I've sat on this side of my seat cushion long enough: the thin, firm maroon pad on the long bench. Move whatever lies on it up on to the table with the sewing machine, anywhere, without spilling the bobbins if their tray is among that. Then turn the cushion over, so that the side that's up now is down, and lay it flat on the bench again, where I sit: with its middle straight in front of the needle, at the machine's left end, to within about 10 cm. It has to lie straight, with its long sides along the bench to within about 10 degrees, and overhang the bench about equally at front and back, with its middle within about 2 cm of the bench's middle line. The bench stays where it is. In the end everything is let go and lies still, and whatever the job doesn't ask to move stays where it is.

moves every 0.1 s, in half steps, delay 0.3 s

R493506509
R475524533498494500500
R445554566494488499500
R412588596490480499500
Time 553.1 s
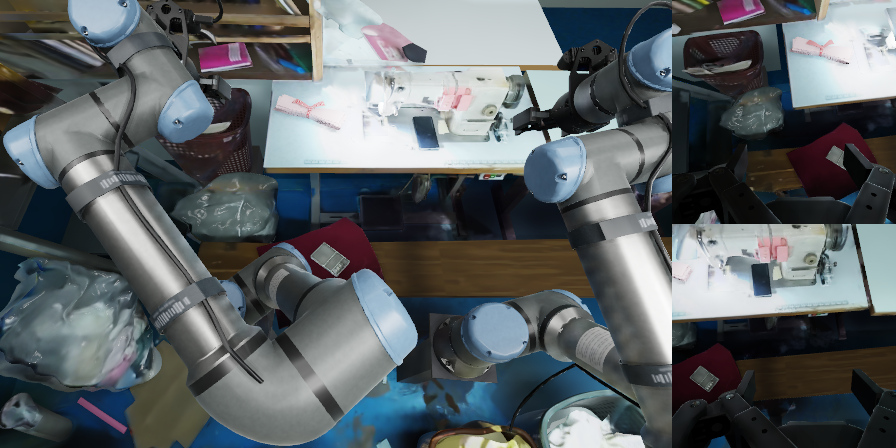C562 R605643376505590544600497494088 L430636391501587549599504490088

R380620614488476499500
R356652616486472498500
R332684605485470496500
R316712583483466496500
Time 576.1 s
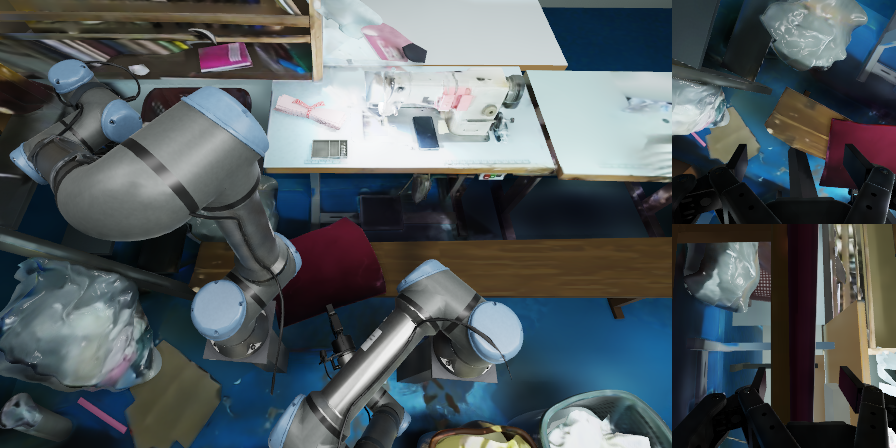C562 R494826332464500593500400500069 L367705395500600500590500543088

R491500513500500500493
R491500513500500500493
R492498515500500500493
R491498511
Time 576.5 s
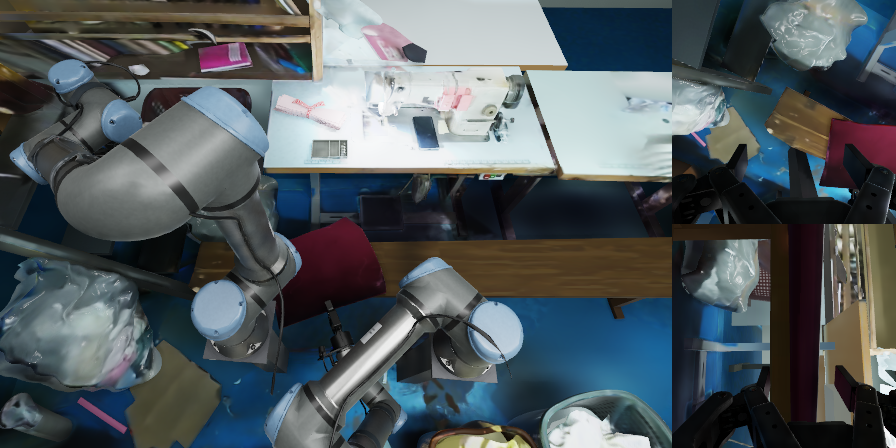C562 R493826335464500593499400500063 L367705395500600500590500543088

R494498505500500502460
R496500500500500502460
R498500496498500502460
R498500498498500500460
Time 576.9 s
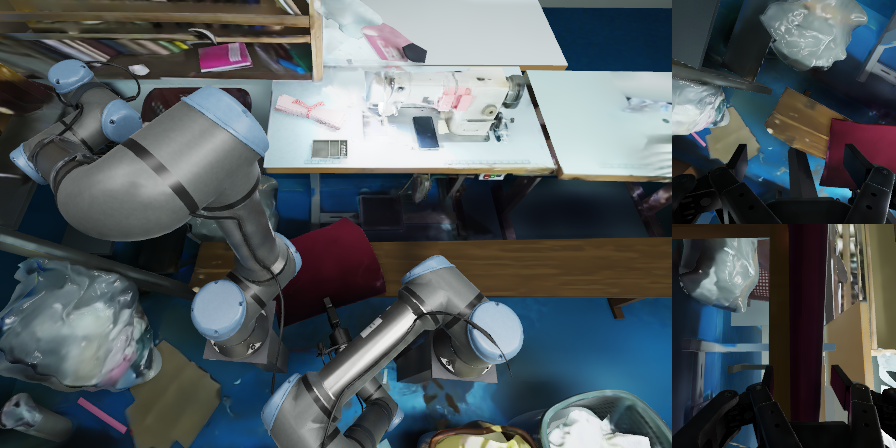C562 R492826338464500593499400500056 L367705395500600500590500543088

R500498498500500500475
R500498500500500500481
R500500498500500500483
R498500498500500500484
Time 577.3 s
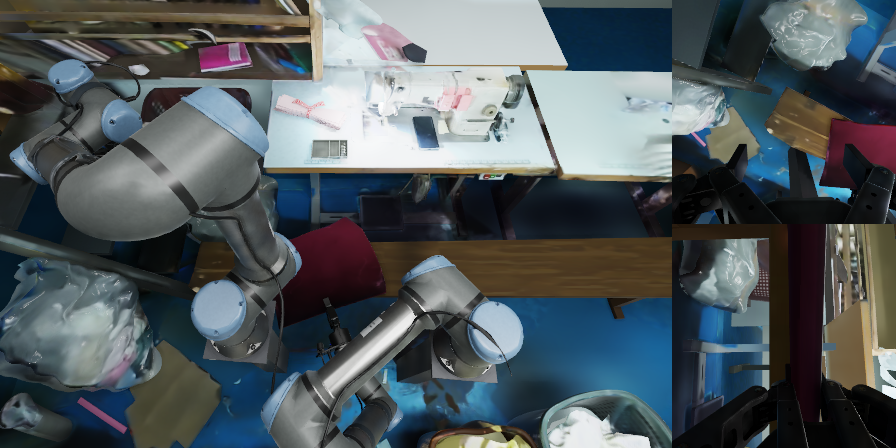C562 R492826337464500593500400500018 L367705395500600500590500543088

R498500498500500500484
R498500500500498500484
hold
hold
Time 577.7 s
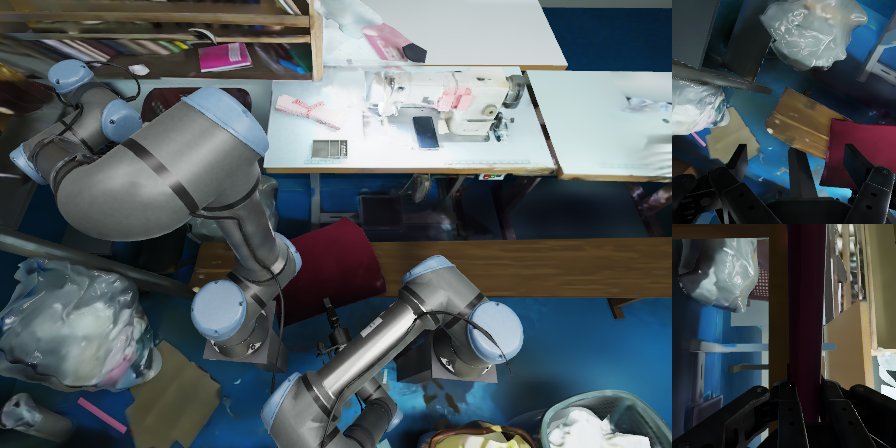C562 R492826337464500593500400500016 L367705395500600500590500543088

hold
hold
hold
hold
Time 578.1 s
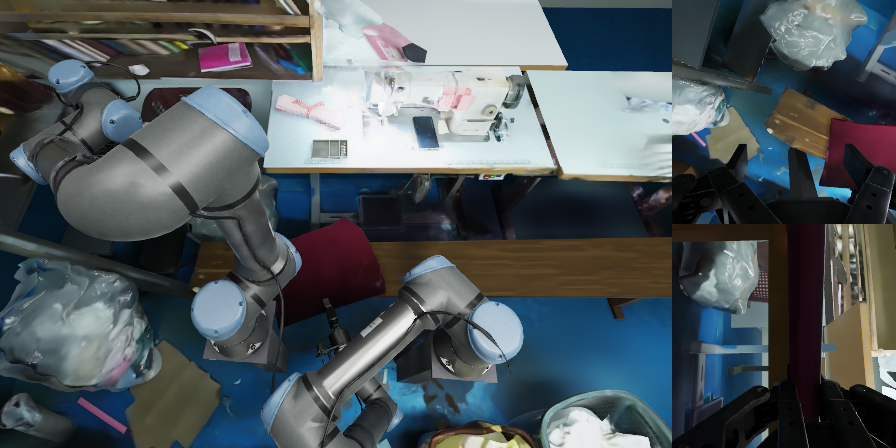C562 R492826337463500593500400500016 L367705395500600500590500543088

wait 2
R500488500
R500476500
R500466498
R498466496
R498478498
R498490498
hold
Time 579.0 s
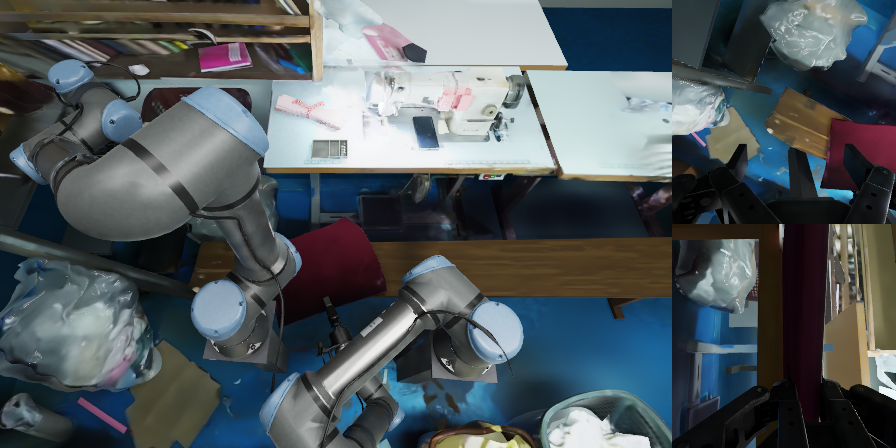C562 R492821338463500593500400500017 L367705395500600500590500543088

hold
R498486498500504500490
R498452498500512500490
R504404502500524500490
R513358509500532500490
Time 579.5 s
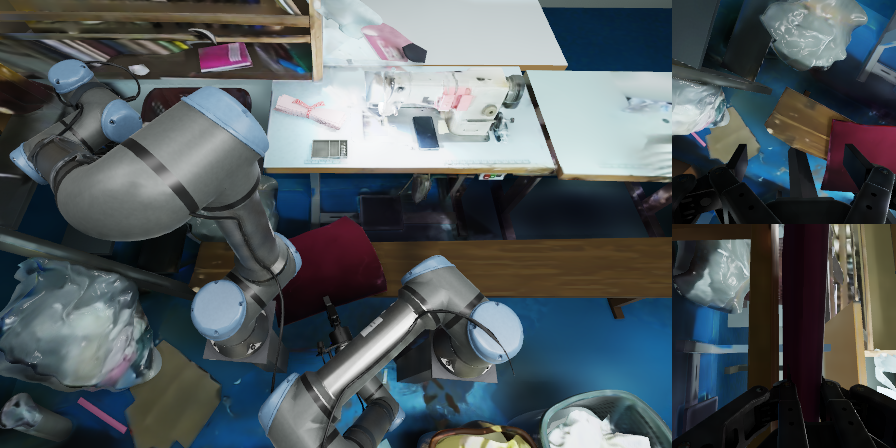C562 R492820337463500593500400500017 L367705395500600500590500543088

R528328515500538500490
R545312523500542500490
R562314529500542502490
R570332533500538502490
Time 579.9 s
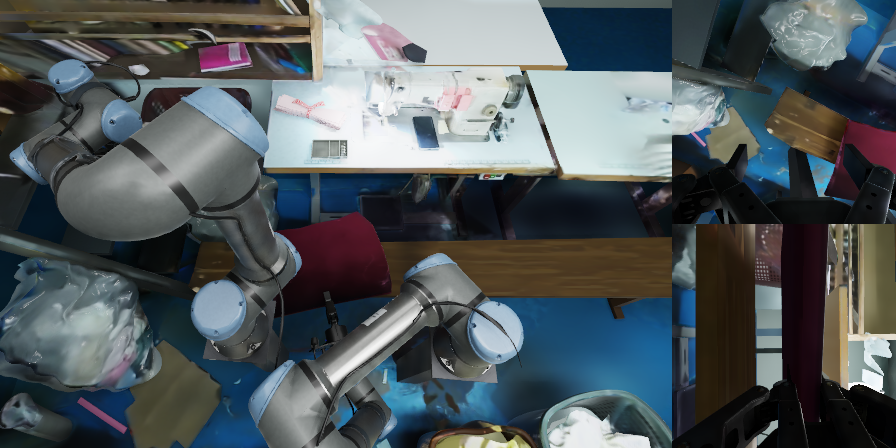C562 R494798338481500598499400500017 L367705395500600500590500543088

R566366529502530502490
R546414519500520500490
R521462508500508500490
R506490501
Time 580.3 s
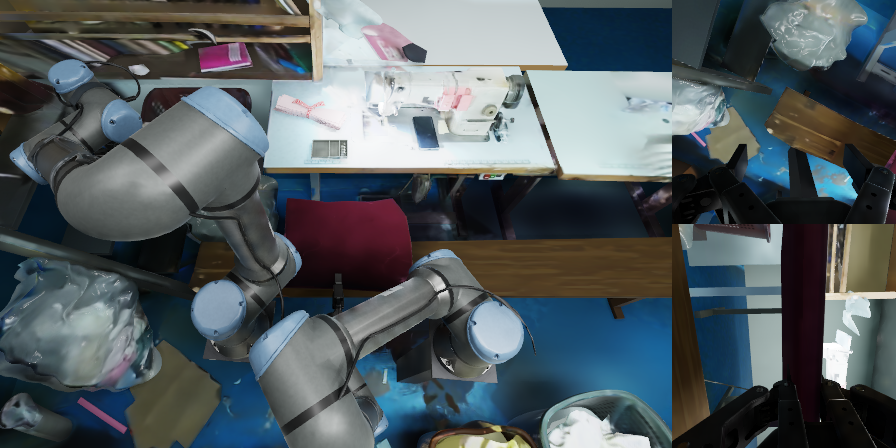C562 R506767344505499600500400499017 L367705395500600500590500543088

hold
hold
hold
hold
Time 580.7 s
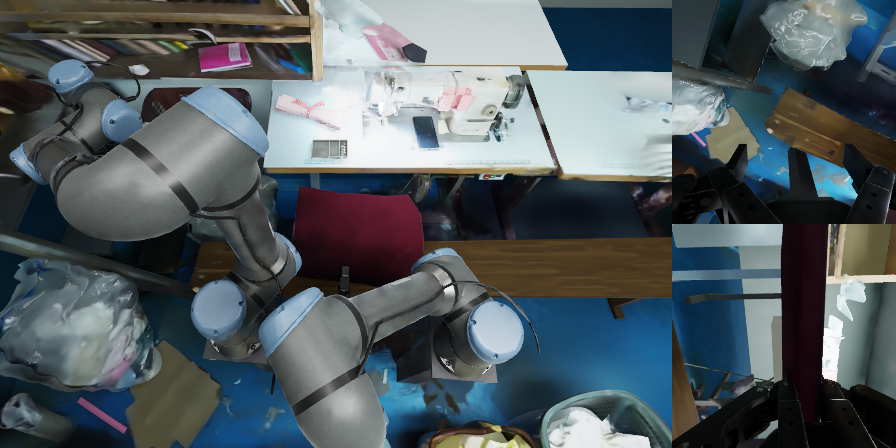C562 R509762345509499600500400499017 L367705395500600500590500543088

R503490506484500500490
R503482510468498500490
R506474513456498501490
R503474512456498503490
R505474511456498503490
R505474511454498503490
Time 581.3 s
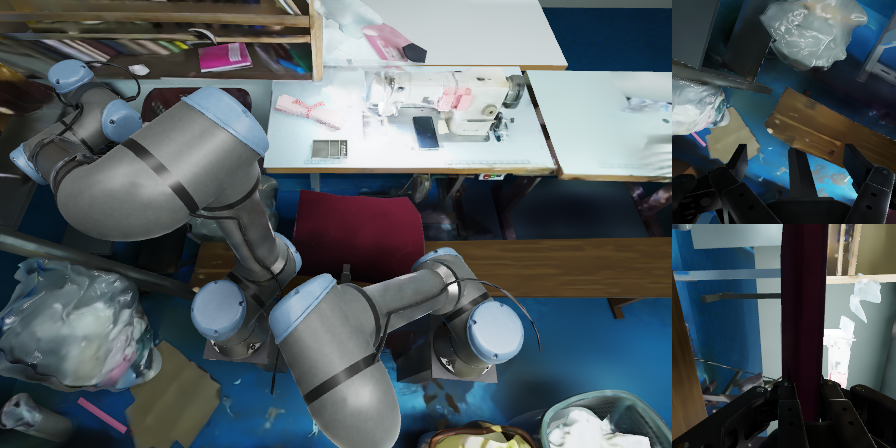C562 R510759346508515599500401515017 L367705395500600500590500543088

R505476511456498501490
R505474511456498501490
R503474510456496501490
R503472512454496503490
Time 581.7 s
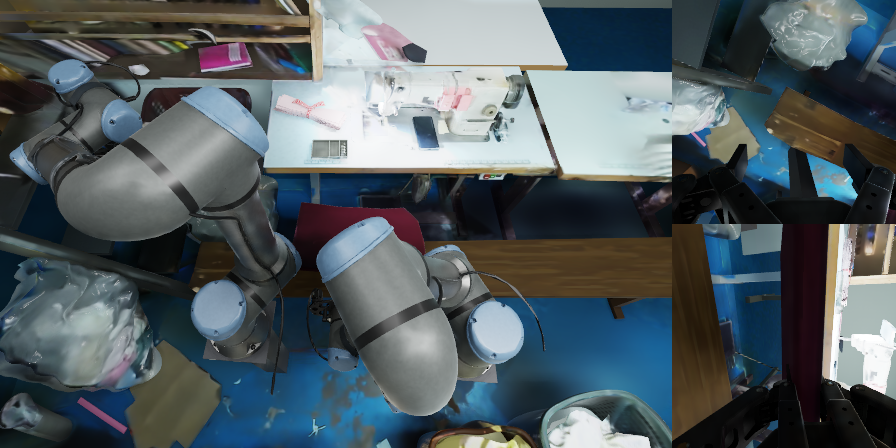C562 R511755348506543590501410543017 L367705395500600500590500543088

R503474510456498503490
R503472512456498503490
R503472510456498503490
R501470510454498505490
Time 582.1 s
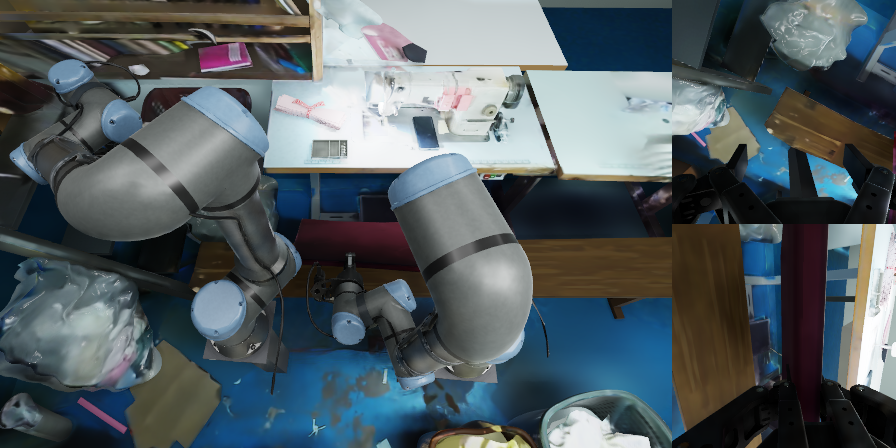C562 R512750350504567574501425567017 L367705395500600500590500543088

R501472510456498505490
R501470512456498505490
R501470512456498503490
R499468510456498503490
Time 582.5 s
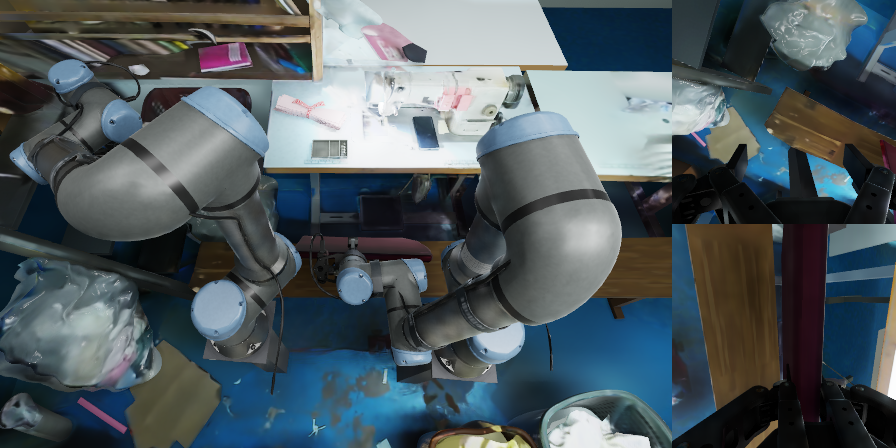C562 R513746351503585552500448585017 L367705395500600500590500543088

R499468510456498503490
R501468512456498505490
R499478510473526509490
R497488506489554513490
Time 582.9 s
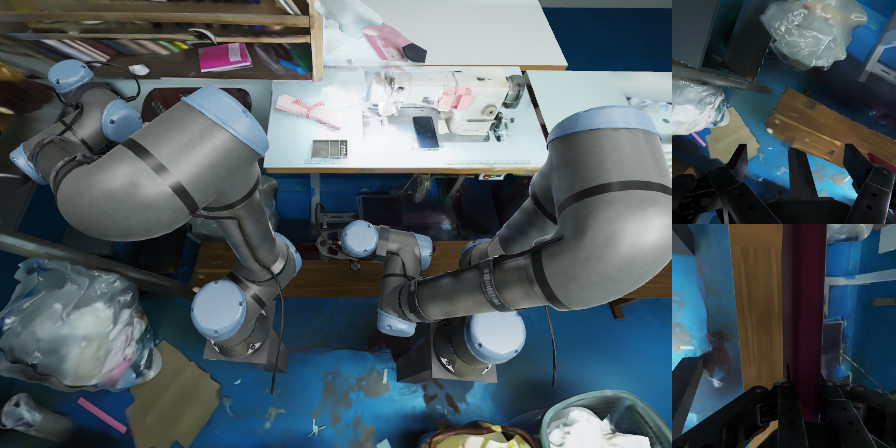C562 R514741353502596526499474596017 L367705395500600500590500543088

R494496503502592516490
R494496503502606518490
R498498502500622518490
R496496502500624518490
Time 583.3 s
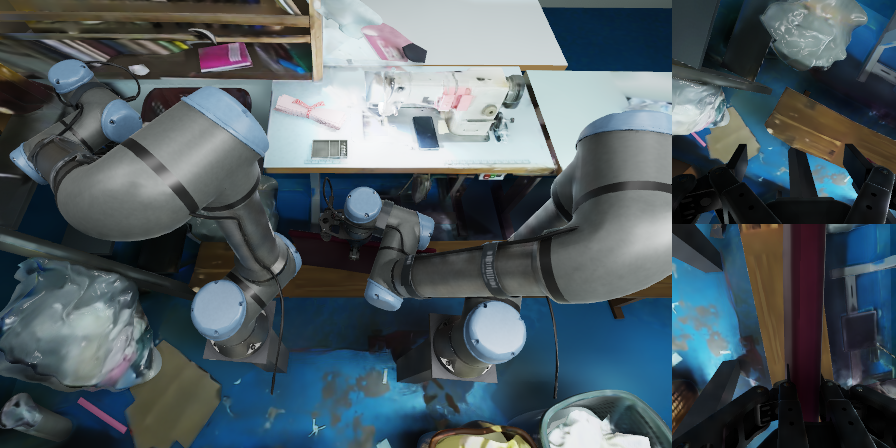C562 R515739354500599514529486595016 L367705395500600500590500543088

R496496502500626520490
R494496503502626520490
R496496502502626520490
R496496502500628520490
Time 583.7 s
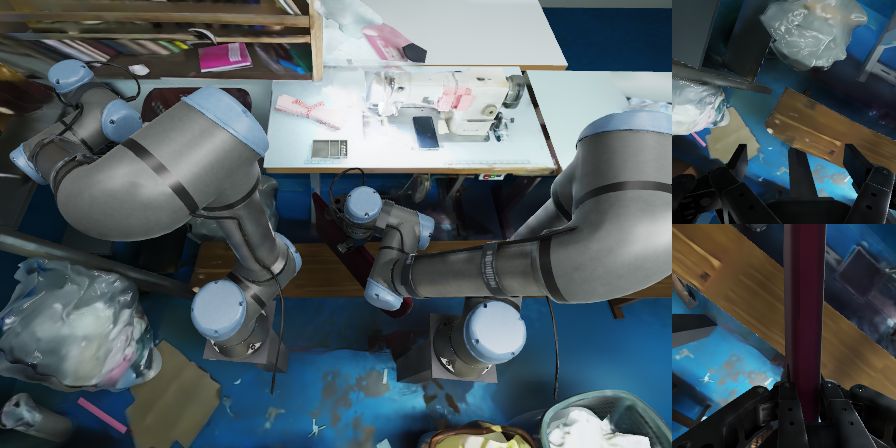C562 R515739354501599514589493546016 L367705395500600500590500543088

R496496502500626520490
R496496502500626520490
R496496502502626520490
R496496502502626520490
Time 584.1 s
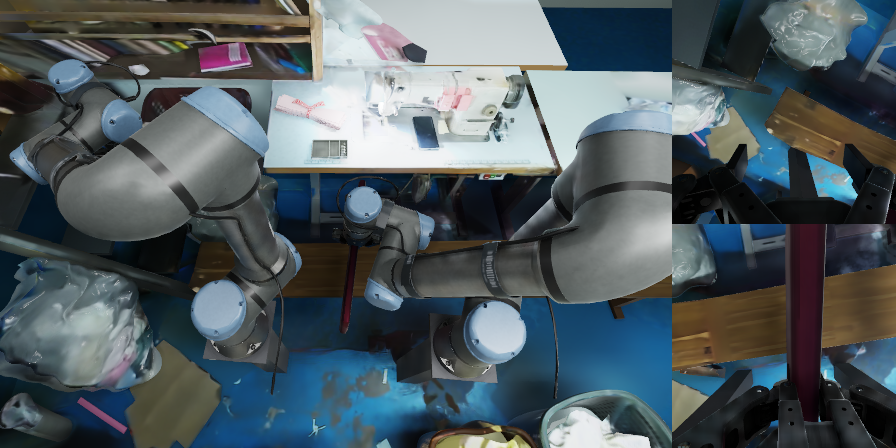C562 R515739354501599514594504467016 L367705395500600500590500543088

R496496502502614518490
R494496503502598516490
R496496502502576514490
R496496502501562512490
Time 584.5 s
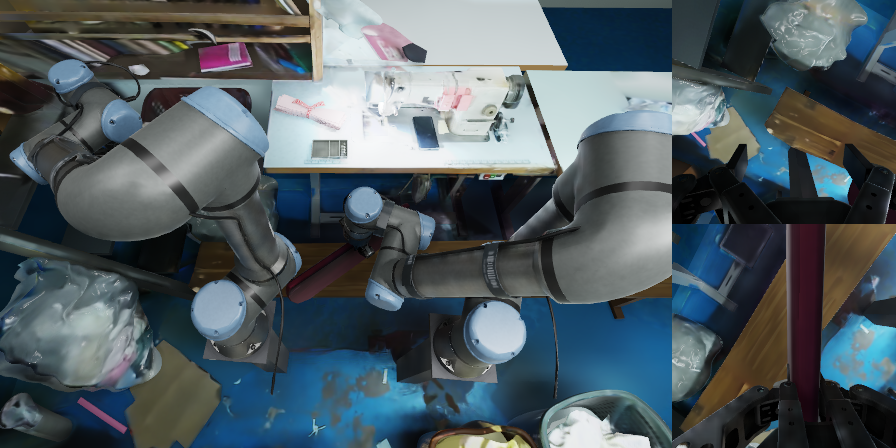C562 R515739354501599514542513410016 L367705395500600500590500543088

R496504498517534508490
R495510494533514504490
R495514490544500501490
R495512492546502501490
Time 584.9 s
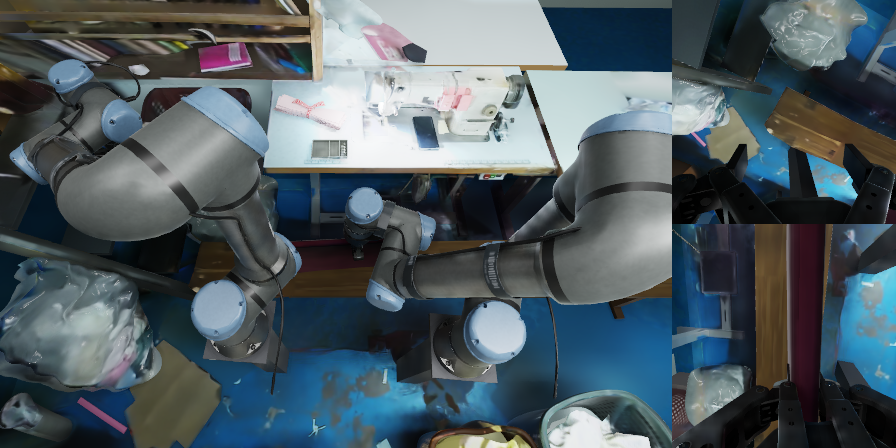C562 R515739354501599516501516401016 L367705395500600500590500543088

R495514490546502501490
R497516490546502501490
R497514490544500501490
R497514490544500501490
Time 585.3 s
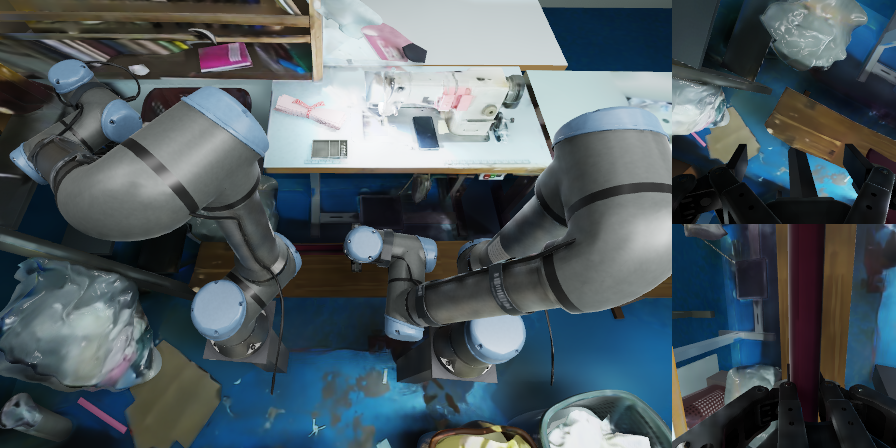C562 R515742352502590544501544410016 L367705395500600500590500543088

R495514490544500501490
R497516488544500501490
R497514488544500501490
R497514488544500501490
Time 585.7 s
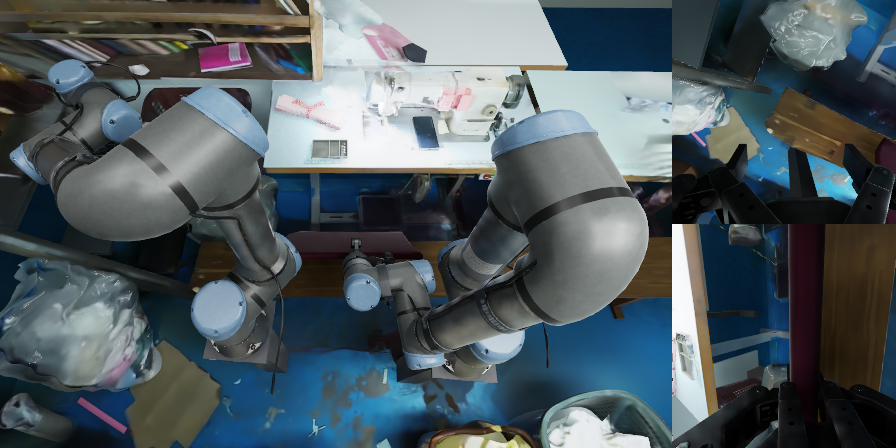C562 R515746350502574567500567426017 L367705395500600500590500543088

R497508494528502501490
R495508492526500501490
R497508492526500501490
R493510491530500501490
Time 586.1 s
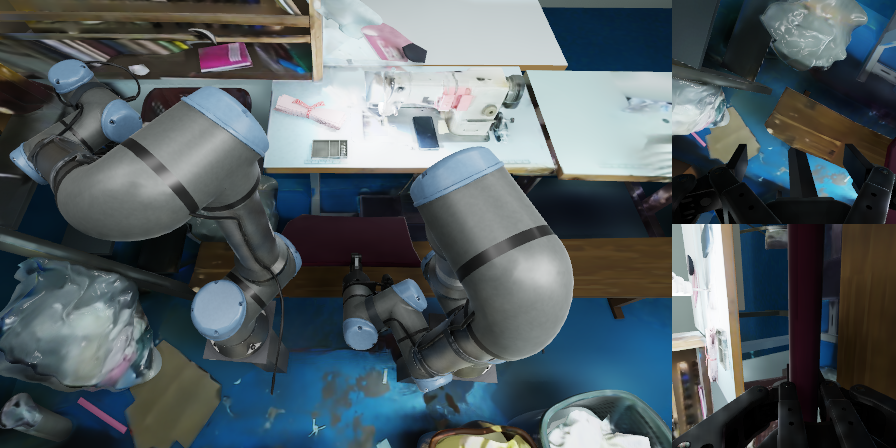C562 R515748348502554584500584446017 L367705395500600500590500543088

R495508492524500501490
R495508492522500502490
R497508492524500501490
R495508492522500502490
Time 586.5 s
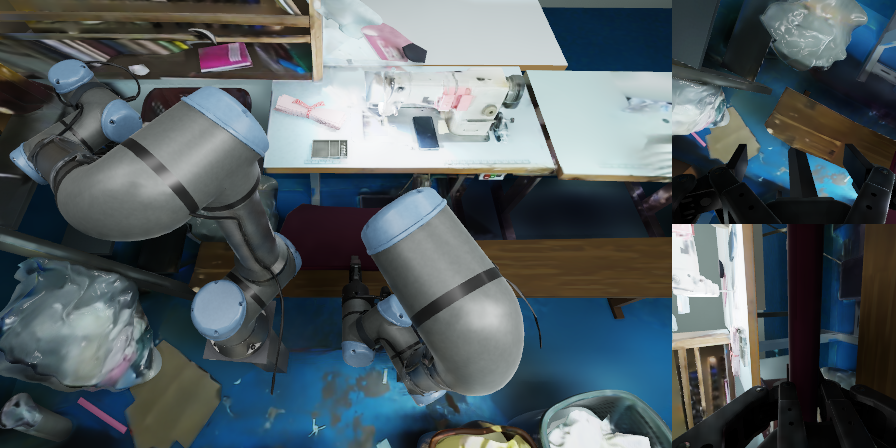C562 R515750347503540592500592460017 L367705395500600500590500543088

R497506492518500500490
R497506492516500500490
R497506494516500500490
R497506494514500500490
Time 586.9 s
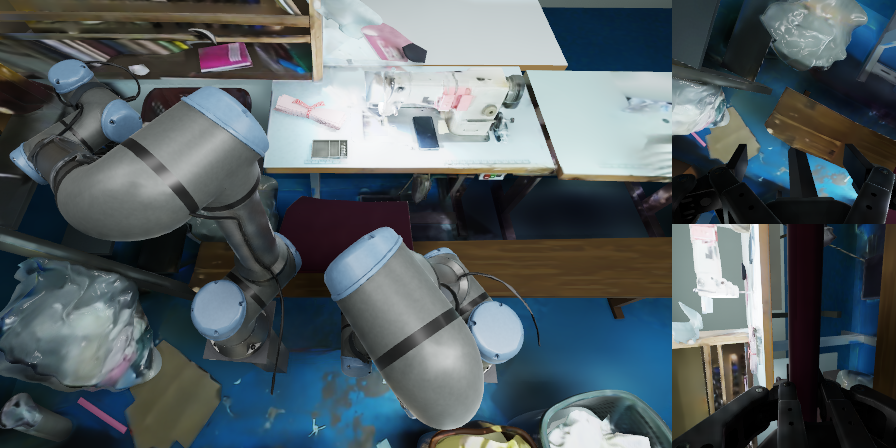C562 R515751346503526596500596474017 L367705395500600500590500543088

R498504496512500501490
R498504496510500501490
R500504496510500501490
R498504496508500499490
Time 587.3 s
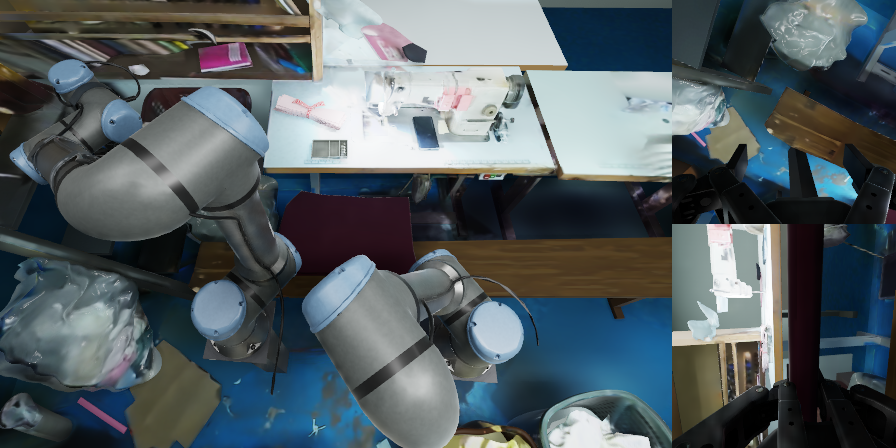C562 R515752345503518598500598482017 L367705395500600500590500543088

R498504496508500499490
R498504496510500499490
R500504496510500501490
R500506496510500501490
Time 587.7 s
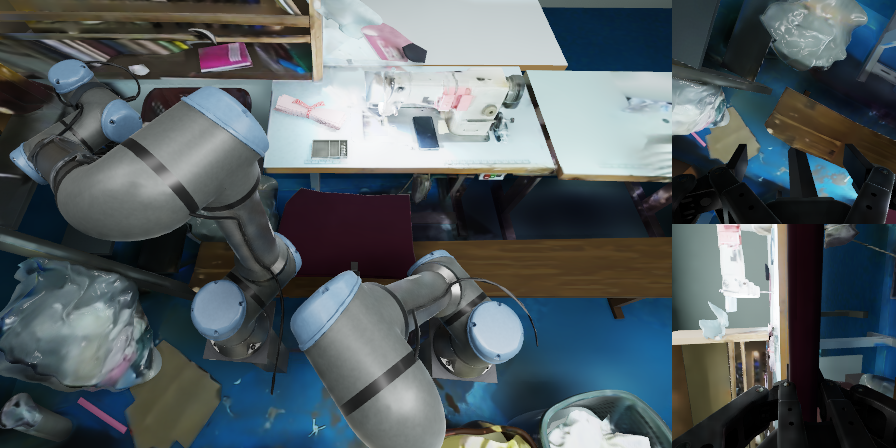C562 R515753344503512599500599488017 L367705395500600500590500543088

R500506496510500501490
R498506496510500501490
R500504496510500501490
R500504496510500501490
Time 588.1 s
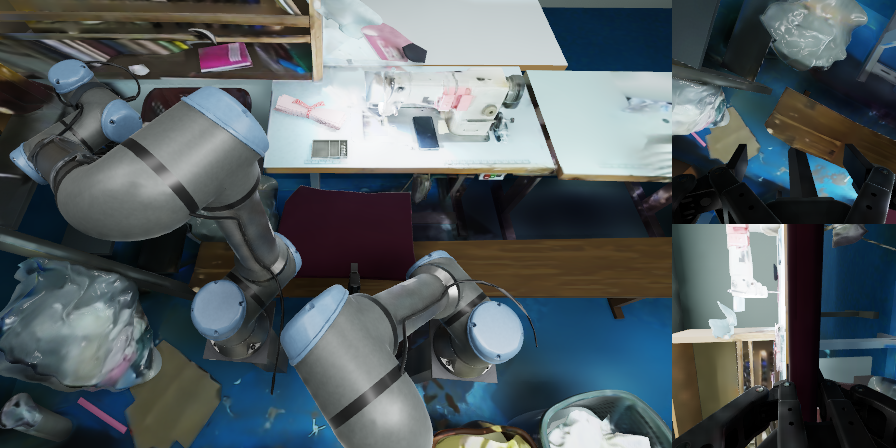C562 R515753344503505600500600495017 L367705395500600500590500543088

R500502496506500499490
hold
hold
hold
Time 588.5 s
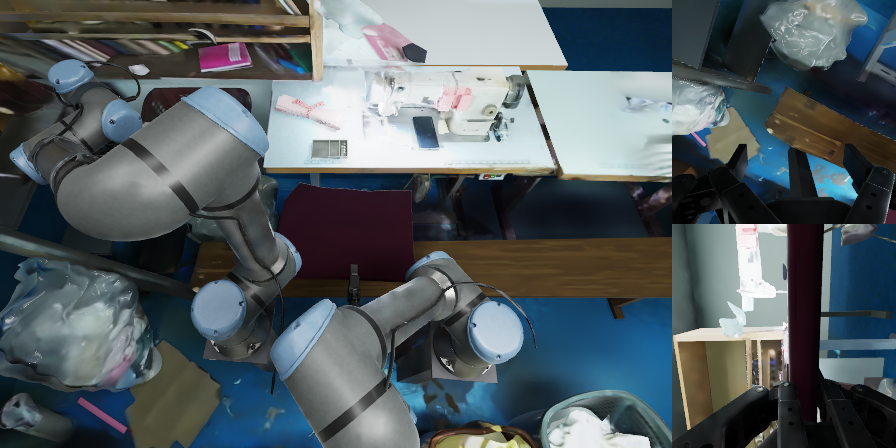C562 R515754343503499600500600501017 L367705395500600500590500543088

hold
R500508496
R502532484
R506568465
R515604452
R529630449
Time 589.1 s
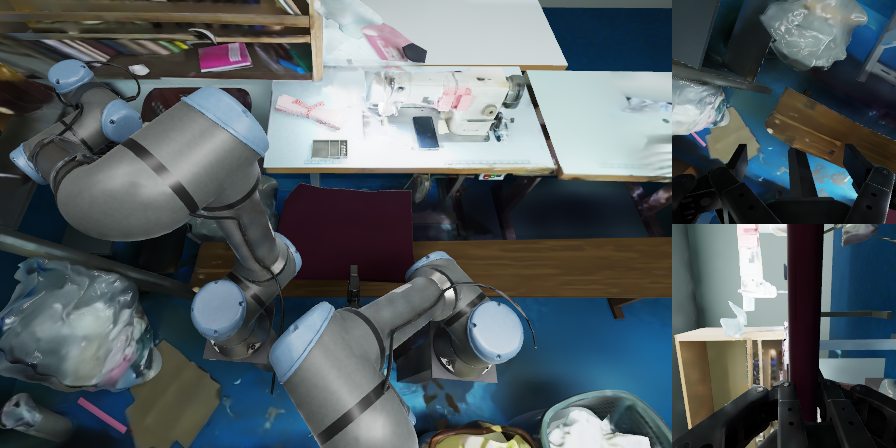C562 R515756342503499600500600501017 L367705395500600500590500543088

R545650455
R559660469
R571662488
R577652508
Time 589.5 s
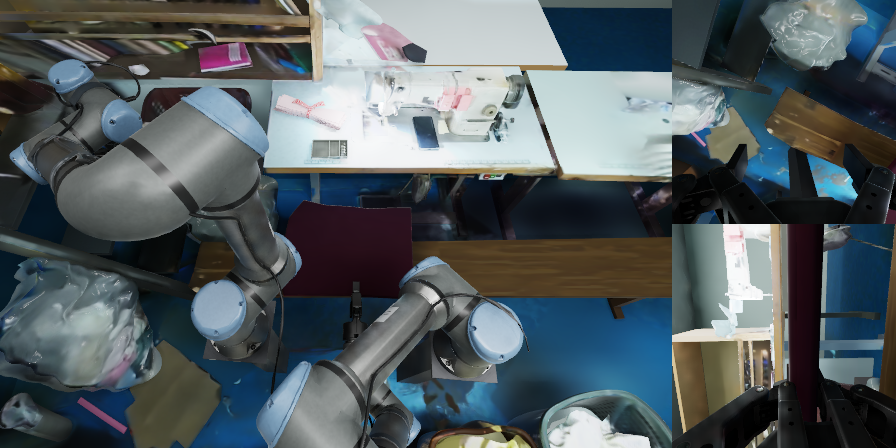C562 R519777333503500600500600500017 L367705395500600500590500543088

R575634526
R566610537
R551580539
R533548529
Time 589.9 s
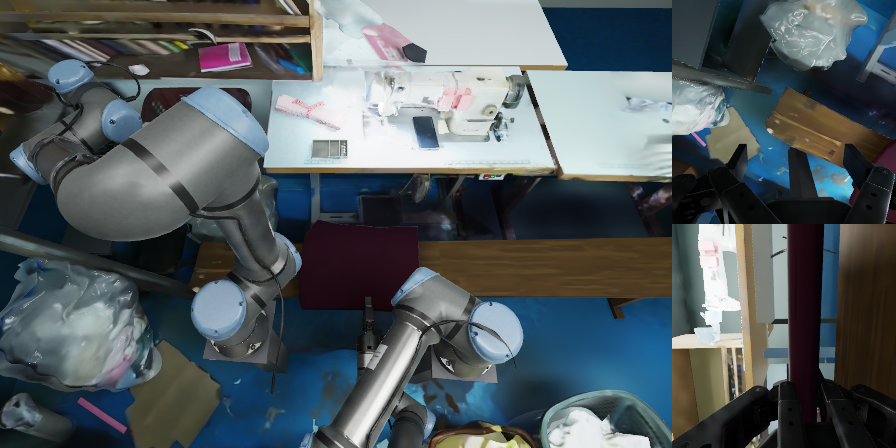C562 R532806333503500600500600500017 L367705395500600500590500543088

R516522514
R505506506
hold
hold
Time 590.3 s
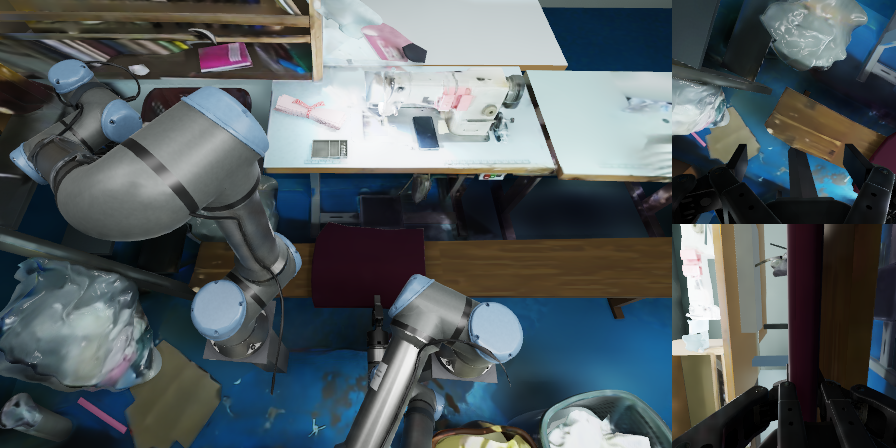C562 R540817338503500600500600500017 L367705395500600500590500543088

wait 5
R494508501500496500490
R490516501498492500490
R488524501498490500490
R492526501500492500490
R496528500
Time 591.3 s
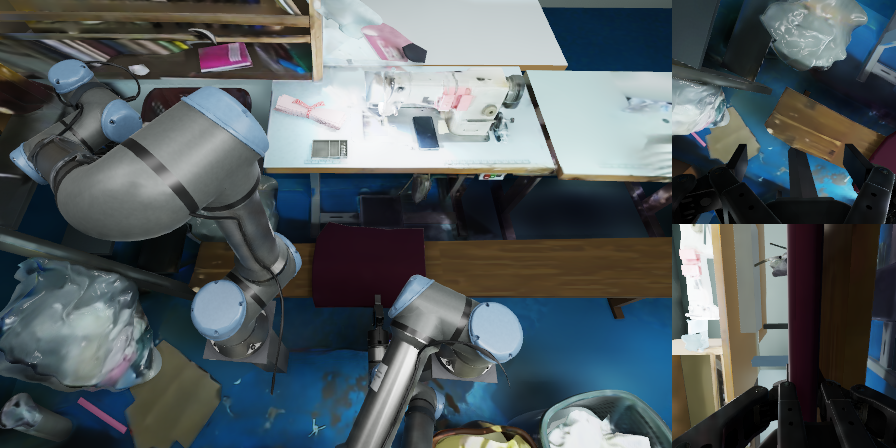C562 R539818338501500600500600500017 L367705395500600500590500543088

R498526500
R500524500
R500522500
R500514500498500500540
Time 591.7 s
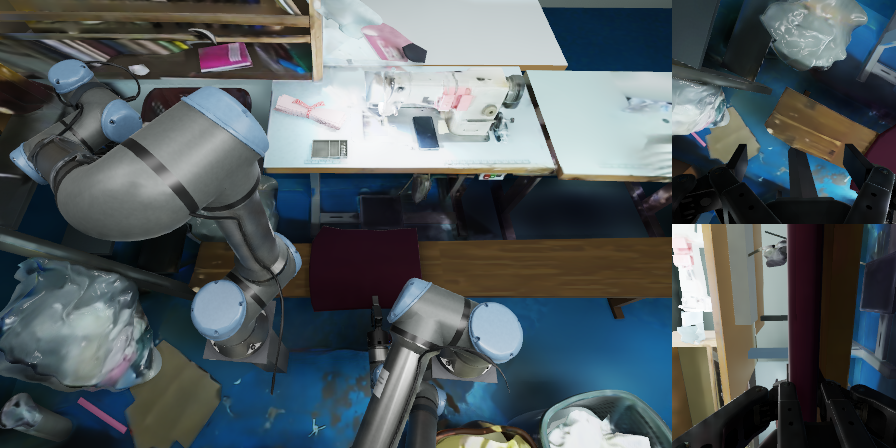C562 R538823339497499600500600501017 L367705395500600500590500543088

R500508498498500500540
R498504498498500500540
R498502498500500500531
R498502498500500500519
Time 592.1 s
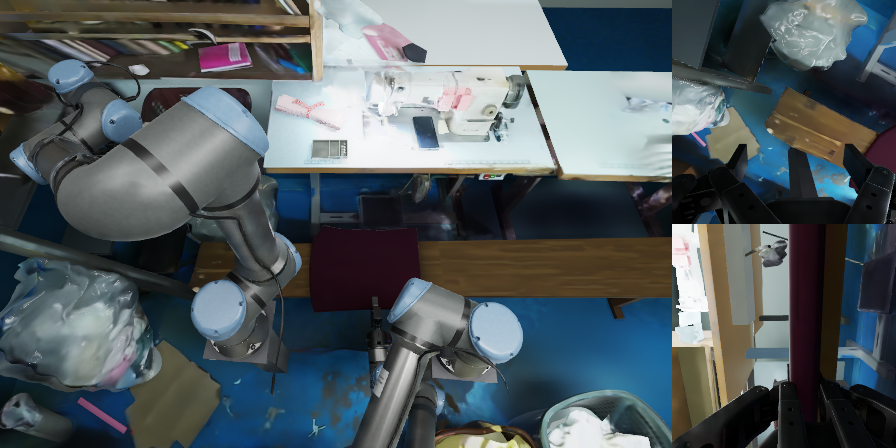C562 R538825339497500600500600500025 L367705395500600500590500543088

R500504496498500502506
R500504498
hold
hold
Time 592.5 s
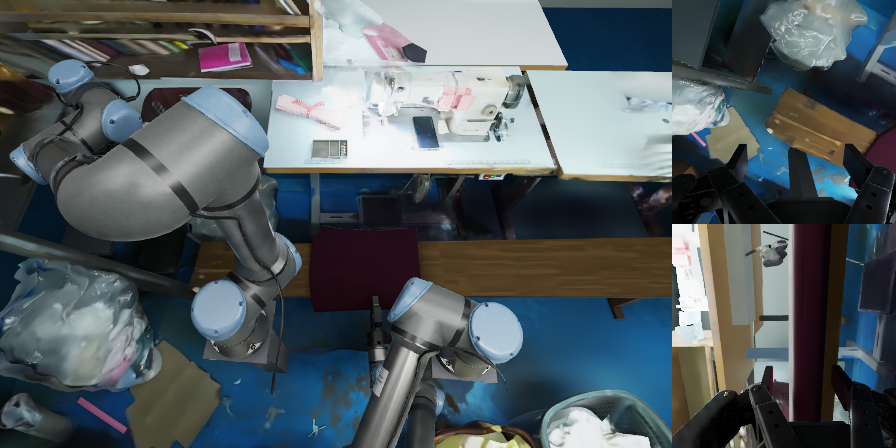C562 R538825339497499600500600501057 L367705395500600500590500543088

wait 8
R501498488
R499496476
R500494468500500500507
R500496468500500500507
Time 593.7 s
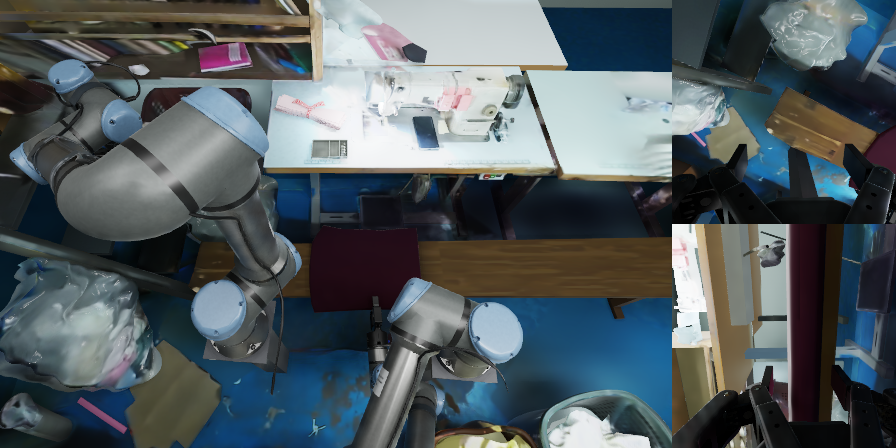C562 R538826339498500600500600500056 L367705395500600500590500543088

R501496470500500500511
R501496470500500498505
R500500478
R500496480500500500505
